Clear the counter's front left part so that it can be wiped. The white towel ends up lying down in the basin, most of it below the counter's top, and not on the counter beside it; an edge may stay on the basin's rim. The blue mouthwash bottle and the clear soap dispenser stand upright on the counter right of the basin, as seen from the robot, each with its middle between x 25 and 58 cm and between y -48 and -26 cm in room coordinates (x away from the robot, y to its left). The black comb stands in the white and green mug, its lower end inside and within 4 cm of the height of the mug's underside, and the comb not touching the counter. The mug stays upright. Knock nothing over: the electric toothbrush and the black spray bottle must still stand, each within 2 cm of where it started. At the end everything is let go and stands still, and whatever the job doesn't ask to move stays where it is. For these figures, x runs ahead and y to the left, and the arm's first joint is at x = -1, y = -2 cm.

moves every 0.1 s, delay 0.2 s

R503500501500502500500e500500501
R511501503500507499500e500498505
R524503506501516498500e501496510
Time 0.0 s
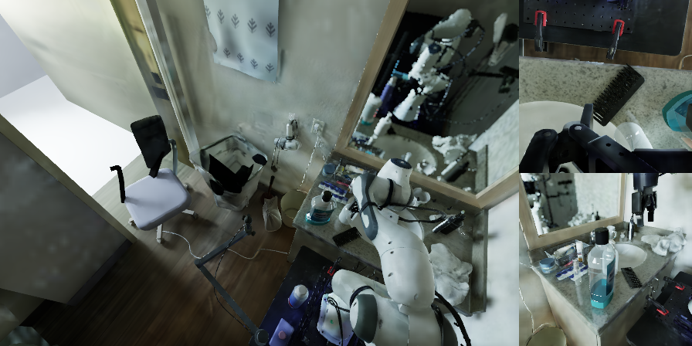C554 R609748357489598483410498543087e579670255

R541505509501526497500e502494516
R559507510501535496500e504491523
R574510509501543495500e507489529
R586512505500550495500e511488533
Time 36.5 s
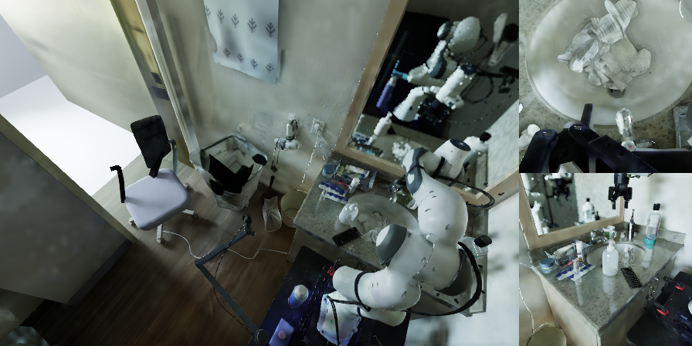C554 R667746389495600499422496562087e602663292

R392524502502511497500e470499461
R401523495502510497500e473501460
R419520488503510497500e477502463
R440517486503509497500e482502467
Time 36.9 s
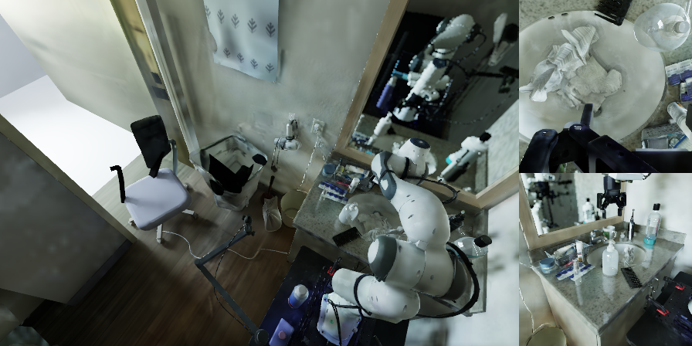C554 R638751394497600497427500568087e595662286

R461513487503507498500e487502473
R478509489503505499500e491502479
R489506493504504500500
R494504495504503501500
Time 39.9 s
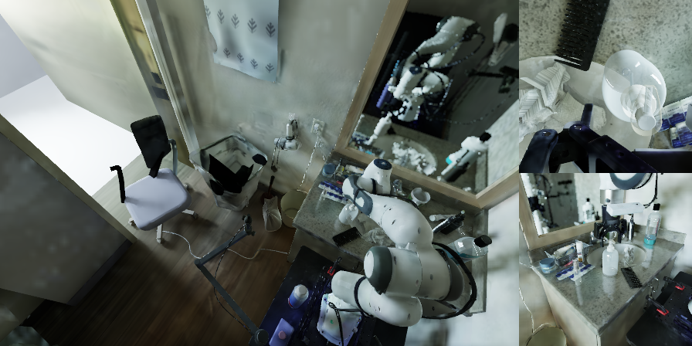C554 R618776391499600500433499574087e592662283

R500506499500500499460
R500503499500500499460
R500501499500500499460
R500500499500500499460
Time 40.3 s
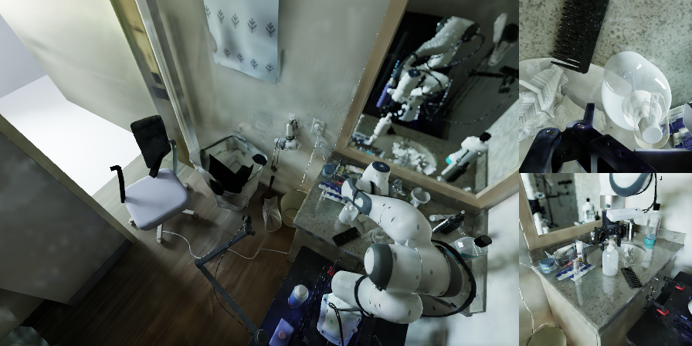C554 R618779391499600500433499574078e593662285

R500500498500500499460
R500500498500500499460
R499500498500500499460
R500500498500500499467
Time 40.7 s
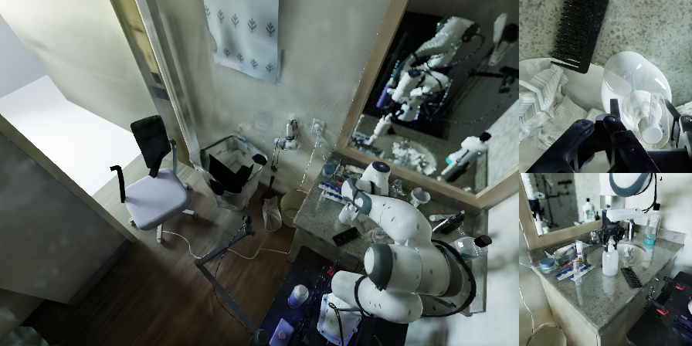C554 R618779391499600500433499574038e593662286

R500500498500500499469
R501500498500500499469
R501500498500500499469
R502500498
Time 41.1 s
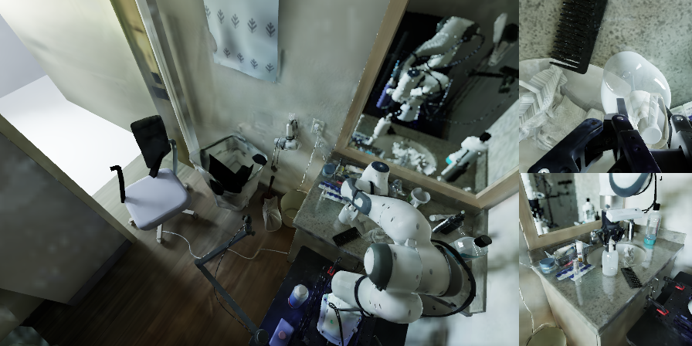C554 R618779391499600500433499574030e593662285

R502500498
R502500498
R502500498
R502493498
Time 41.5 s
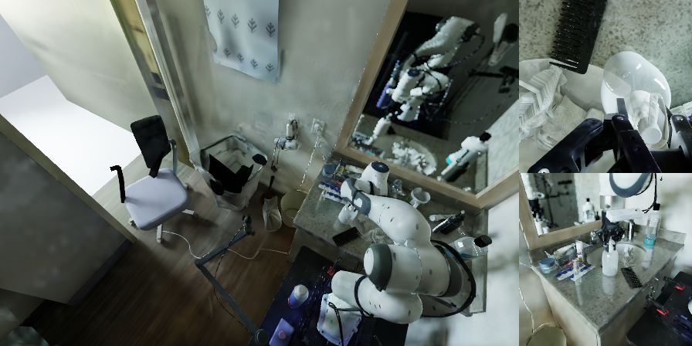C554 R617779391499600500433499574030e593662285

R502485498
R502463499
R501441499
R500445500
R500458502
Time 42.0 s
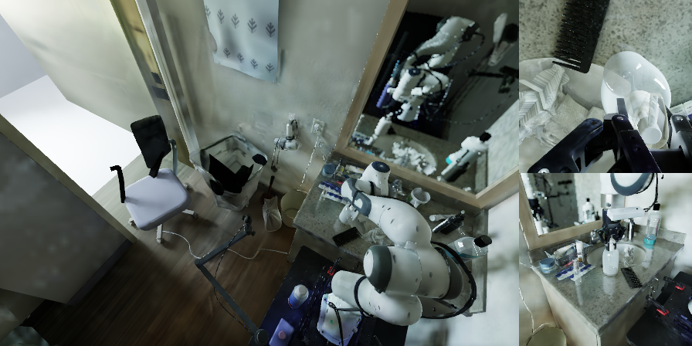C554 R618776390500600500433500575030e592662283

R500477501
R499489501
R499494502
R500494503
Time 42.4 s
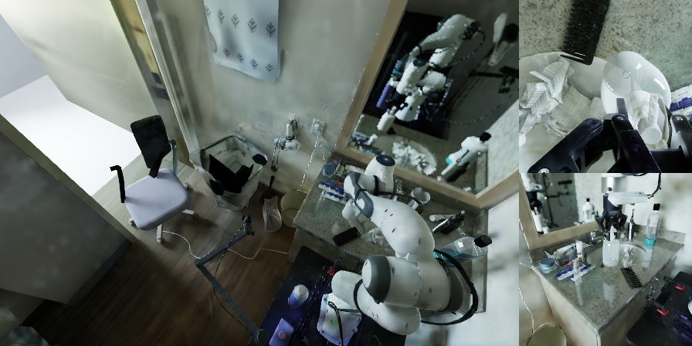C554 R618766390501600502433499575030e590663278

R500494504
R500495504
R500497504
R500500503
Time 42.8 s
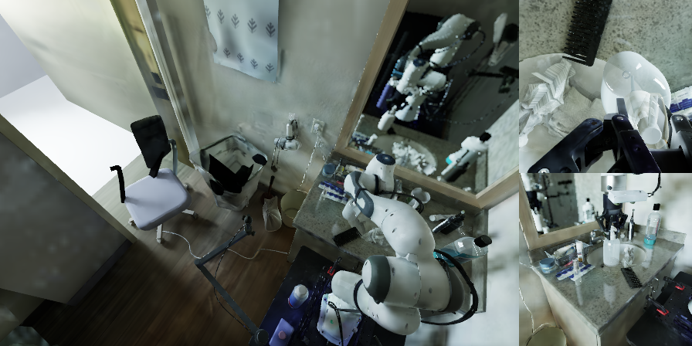C554 R618765390501600501433500575030e590663278

R499502502
R499502501
R498501500
hold
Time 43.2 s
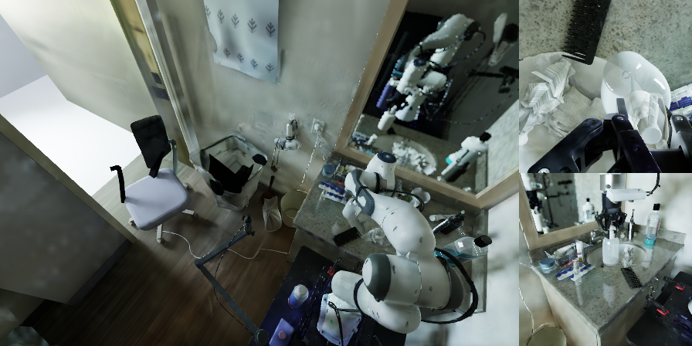C554 R618764390500600500434500575030e590663279

R498499500
hold
hold
hold
hold
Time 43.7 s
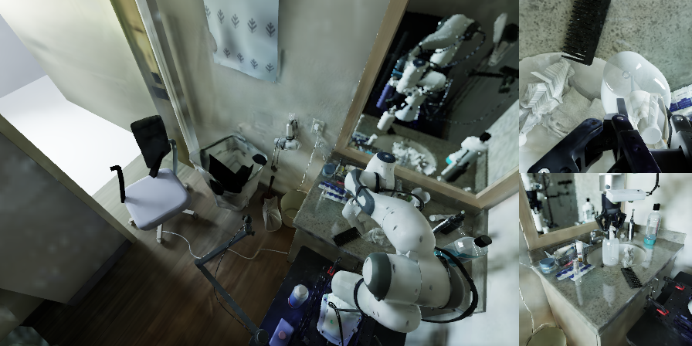C554 R618764391500600500433500574030e591663279

R506499498e500500499
R522500495e501500500
R547500488e502500501
R576501478e504500502
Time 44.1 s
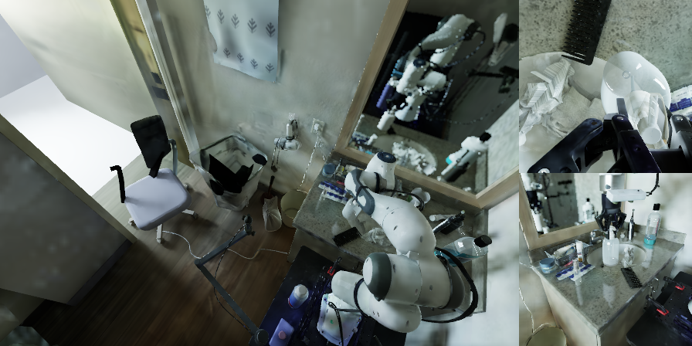C554 R619764390500600500433500574030e591663279

R601502464e505500503
R619504448500502499490e507500503
R627506432e508500503
R590506448e506500503
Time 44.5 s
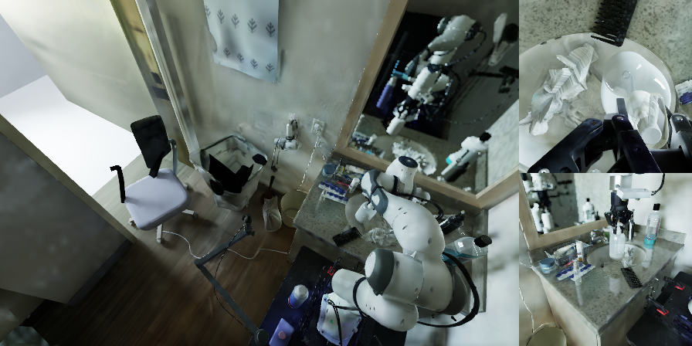C554 R640764383498600500433498575030e592663279

R587507438e507500503
R586508426499500497490e507500502
R592509405499500496490e507500501
R570507426500500497490e505500501
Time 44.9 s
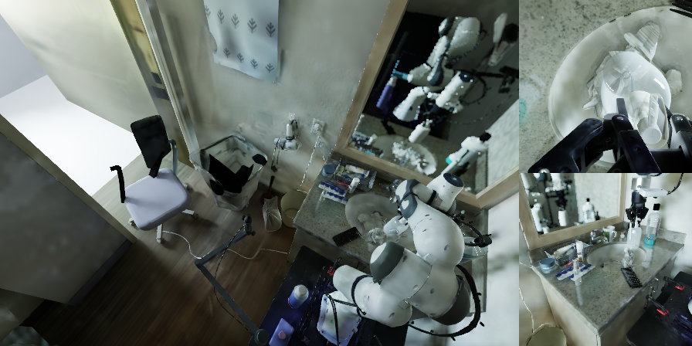C554 R670765363497600501435497576030e594663279

R562508420e505500501
R552508421498500497490e505500500
R548508416498500497490e505500500
R541508422498500497490e505500500
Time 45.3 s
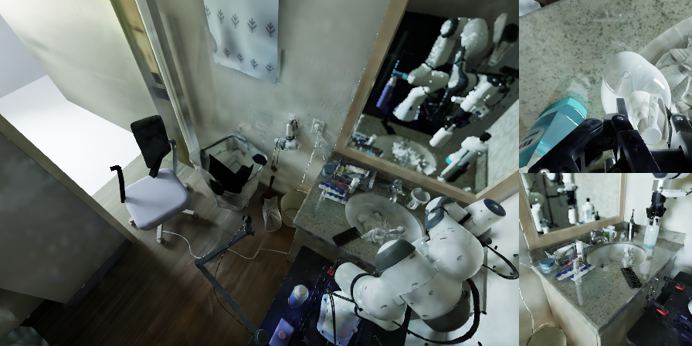C554 R692767337497600502436497576030e595663277

R529506443498500497490e504500501
R518504470498499497490e503500503
R511503490498499497490
R508502499498499497490
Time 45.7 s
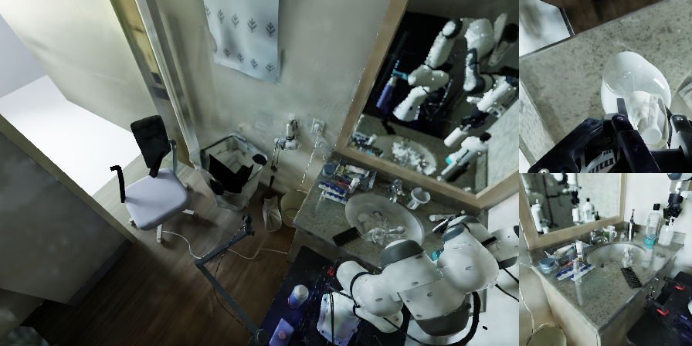C554 R702769315497600502436497577031e596663276

R507503500497499497490
R507502499498499498490
R507502499498499498490
R507502498
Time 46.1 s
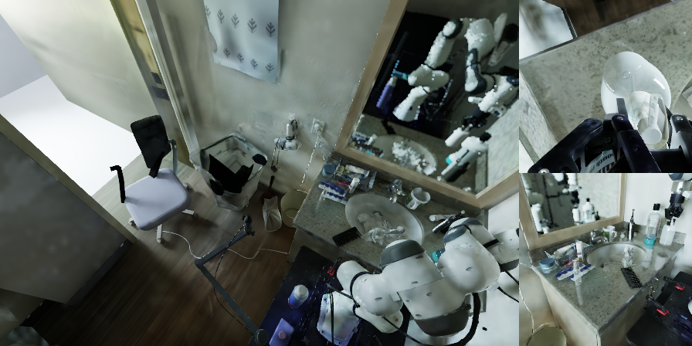C554 R702769314498600502436497577030e596663276

R505502498
R503501498
hold
hold
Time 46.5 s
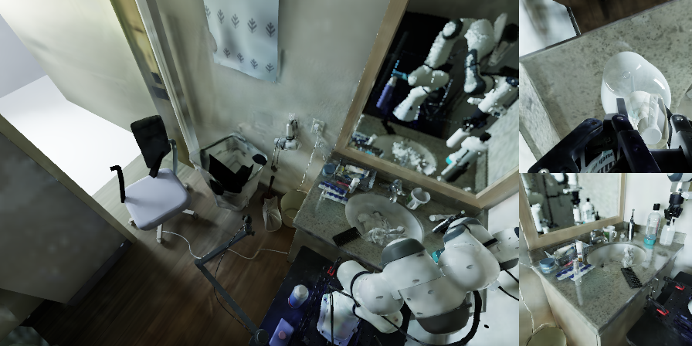C554 R704769314499600500435499576030e597663277

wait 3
R499514500
R499529500
R498533500
R497531499
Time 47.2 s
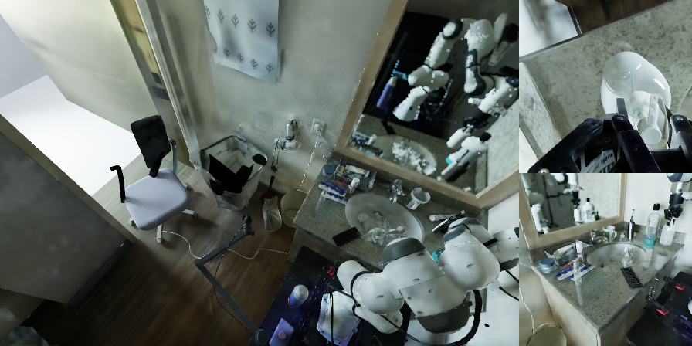C554 R705770313500600500435500576030e597663278

R497521499
R497513499
R497506500501501500539
R496504500501501499539
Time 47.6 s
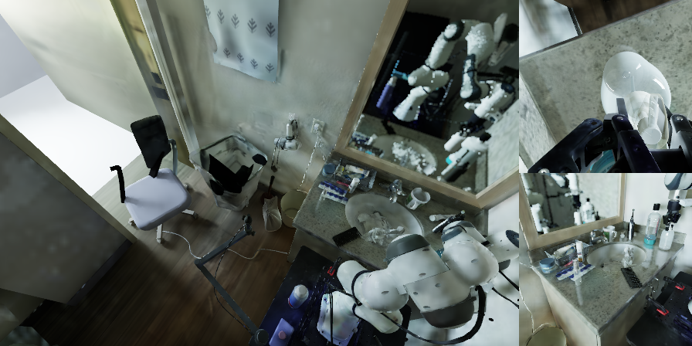C554 R705778313499600499435501576031e601663280

R496503500501501499539
R495503500501501500530
R494503499501501500521
R494503499501501500511
